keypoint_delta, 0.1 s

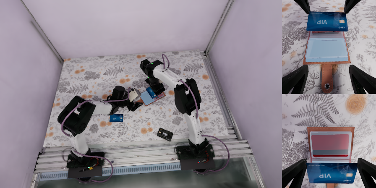R 79 843 518, 15 98 11, 52 1 -85, 84. L -33 872 454, 74 55 40, 48 -2 -88, 70. Camera 912, -2 87 50, 100 2 0

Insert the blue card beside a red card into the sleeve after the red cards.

R499524503524501486504495508 L500507501496501505499501496
